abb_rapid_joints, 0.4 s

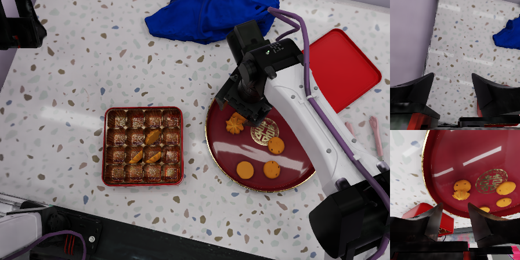R joints 34 130 114 -70 3 58, 352 -38 62, 8 0 -100, -40 -92 -3, 60. L joints 18 83 78 -41 4 4, 371 416 219, 68 15 -72, 22 -98 0, 89. Camera 145 19 735, 21 4 -98, 22 -97 1
T_ROB_R: MoveAbsJ [34.0,130.1,114.0,-69.7,2.8,57.6], vmax, fine, tool0;
T_ROB_R: g_MoveTo 60.1;
T_ROB_L: MoveAbsJ [17.8,83.3,78.4,-40.6,3.8,4.0], vmax, fine, tool0;
T_ROB_L: g_MoveTo 89.2;

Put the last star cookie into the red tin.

T_ROB_R: MoveAbsJ [33.7,130.0,110.5,-69.4,2.9,58.5], vmax, fine, tool0;
T_ROB_R: g_MoveTo 60.9;
